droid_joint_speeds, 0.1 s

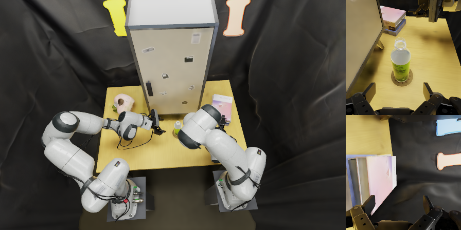R joints 57 49 -25 -155 -131 103 118, 449 -368 180, 93 -31 -17, 17 -5 98, 90. L joints 53 60 -50 -144 56 182 45, 421 63 187, 8 -70 -71, -99 -12 1, 90. Camera -134 17 1418, 46 -2 -89, -7 -100 -2

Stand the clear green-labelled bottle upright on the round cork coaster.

done
